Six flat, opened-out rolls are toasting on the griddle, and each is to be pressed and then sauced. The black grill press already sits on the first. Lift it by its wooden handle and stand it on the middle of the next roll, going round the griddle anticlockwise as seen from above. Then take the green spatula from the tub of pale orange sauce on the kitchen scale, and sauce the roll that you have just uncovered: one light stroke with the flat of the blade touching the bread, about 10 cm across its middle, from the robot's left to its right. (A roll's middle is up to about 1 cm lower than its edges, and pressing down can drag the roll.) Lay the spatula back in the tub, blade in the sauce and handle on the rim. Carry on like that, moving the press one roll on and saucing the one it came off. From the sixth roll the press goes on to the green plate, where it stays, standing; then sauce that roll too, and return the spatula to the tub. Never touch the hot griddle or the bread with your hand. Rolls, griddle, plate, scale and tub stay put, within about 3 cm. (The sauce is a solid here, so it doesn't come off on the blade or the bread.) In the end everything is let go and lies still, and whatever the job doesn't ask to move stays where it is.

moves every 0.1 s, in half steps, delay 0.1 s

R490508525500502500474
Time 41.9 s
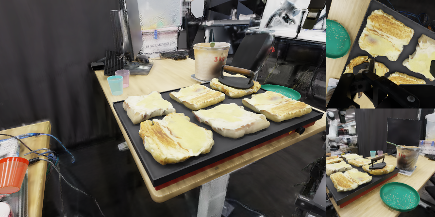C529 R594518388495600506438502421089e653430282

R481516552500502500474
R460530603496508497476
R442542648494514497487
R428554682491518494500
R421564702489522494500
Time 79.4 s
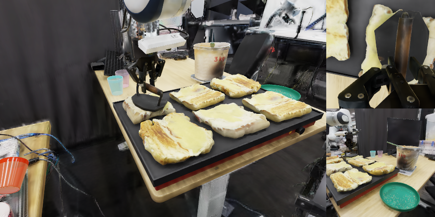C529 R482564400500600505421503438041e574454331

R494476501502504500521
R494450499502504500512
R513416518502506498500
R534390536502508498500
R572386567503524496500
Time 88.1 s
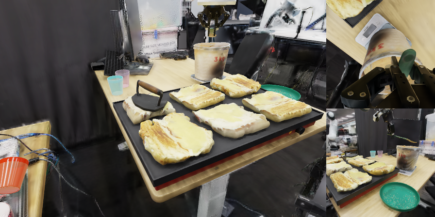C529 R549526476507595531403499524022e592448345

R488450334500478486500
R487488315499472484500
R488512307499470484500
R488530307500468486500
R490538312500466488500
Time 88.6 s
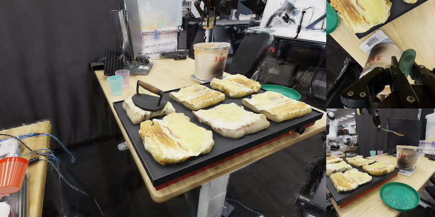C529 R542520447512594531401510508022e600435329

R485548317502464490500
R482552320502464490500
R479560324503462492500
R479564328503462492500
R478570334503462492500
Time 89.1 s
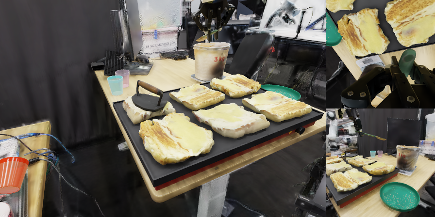C529 R537529415515594532403520488022e610428318

R479574338503462492500
R478580344503462492500
R477586348503464492500
R480590359503466494500
R480594369503466494500
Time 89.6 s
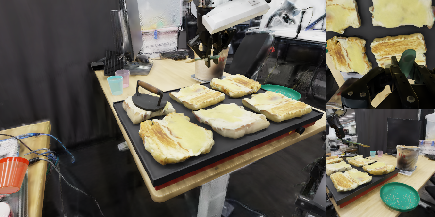C529 R532542389516593534409527470022e614427313

R485580398502476498500
R489568423502484500500
R493546458504490503500
R495530483503494505500
R497518495503494505500
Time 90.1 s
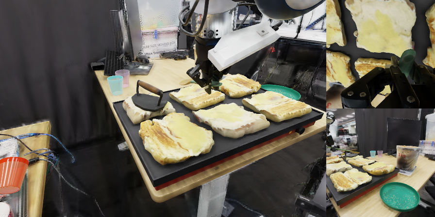C529 R529553371516592535413530460022e612427311

R496514497503494505500
R496514497503494505500
R496514497503494505500
R498512498
R500510498
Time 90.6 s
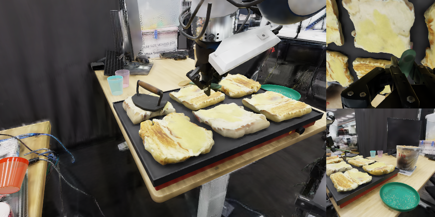C529 R529554371514592536414530459022e611427311

R500504500
hold
hold
hold
hold
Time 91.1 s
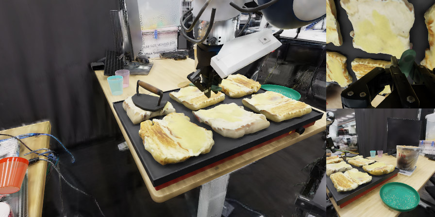C529 R529555371513592537414529458022e610427311

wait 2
R502528502498502500500
R506558503496502497500
R511572506492504497500
R513574506491504494500
R520550512491504494500
R526528515489506496500
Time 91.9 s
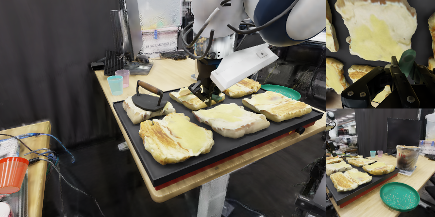C529 R531564372516592535414530458022e606428313

R535512518487506496500
R543504520483504495500
R555502522481504495500
R563502521481504495500
R568500518481506493500
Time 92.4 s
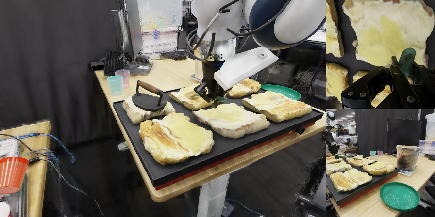C529 R538566377519594529414530459022e605429314

R569498512481504493500
R568496508483504493500
R568494506483504493500
R566492503483504493500
R562492503483504495500
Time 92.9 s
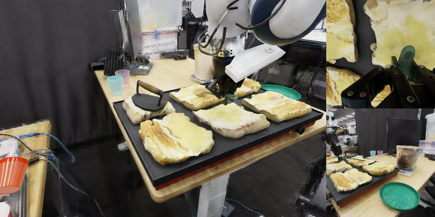C529 R547567383522595523414530459022e608429316

R553490499485504495500
R546490494487504496500
R534458490489502496500
R527428486488502498500
R517382505489506502479
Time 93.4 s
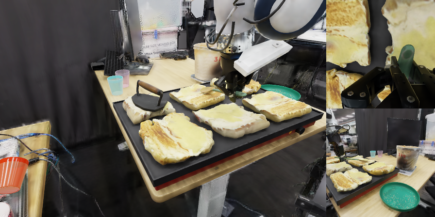C529 R554565385525595520414531460022e612427316

R510346524491512507479
R506338560492520511479
R506346586492526513490
R503372612491530515490
R498396628491532515490
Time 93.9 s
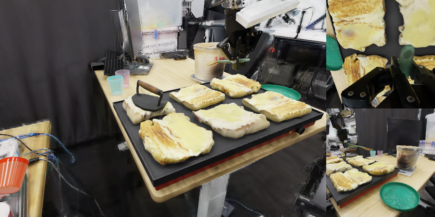C529 R555538398520596517407524472021e621426314

R494420641492532513490
R486438652490532512490
R480458661490532510490
R477470669490532510490
R474482674490532510490
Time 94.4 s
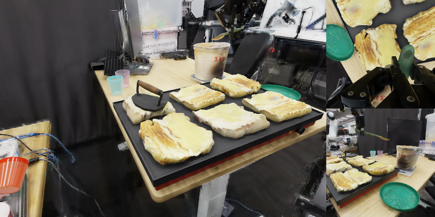C529 R556524426512598513401513494021e614429322

R472492676492530511490
R469504679492530513490
R467514679492528513490
R466534675492526513490
R463550668491524515490
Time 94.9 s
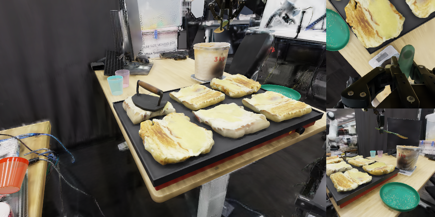C529 R556523459506599511402504518021e599441340

R463580623486514512490
R463604583478506510490
R462602542474500510490
R464590518474496512490
R466564506480494511490
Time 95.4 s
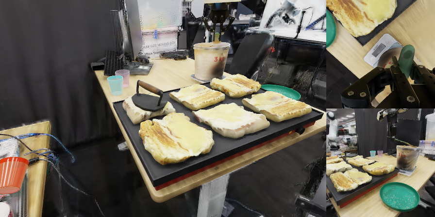C529 R555541475504600503404503526021e592459358

R469544501486494512490
R472520497490494510490
R473506493492494511490
R475500492492494511490
R475500490492494511490
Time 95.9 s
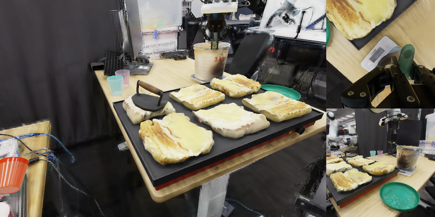C529 R554546476504600501404504526021e592466362

R477500490492494511490
R477500490492494511490
R481500493492496509490
R487500494495496505490
R492502497
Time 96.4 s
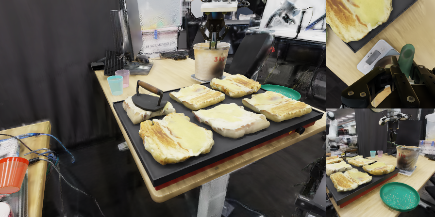C529 R552546475500600498403500524021e592466363

R496502499
hold
hold
hold
hold
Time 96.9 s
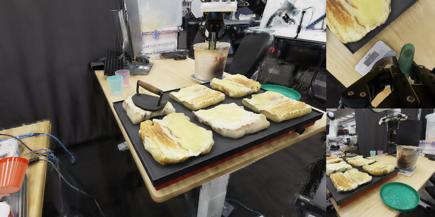C529 R551546475500600497403500523021e592467364

hold
R502500500500502500540
R502498500500502500540
R502498500500502500540
R502498500500502500532
R502474498500500500522
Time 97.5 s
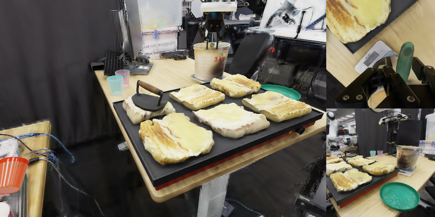C529 R551546475499600497403500523049e592467364

R500448498500500500513
R478414472500496500500
R457390446502490500500
R429398407506478501500
R410414375510466500500
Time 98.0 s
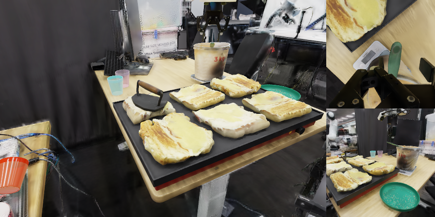C529 R545533472497600499402497519062e592463360

R404450350511458496500
R404480339513452496500
R410508338514450498500
R416524339514450500500
R422534342516450501500
